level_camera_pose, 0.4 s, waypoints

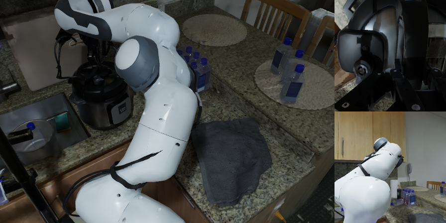R -283 652 922, 0 100 -2, -3 2 100, 30. Camera 1093, 0 70 71, 100 0 0
R429663480500600498497502600030

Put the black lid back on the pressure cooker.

R429665481500600500497500600000
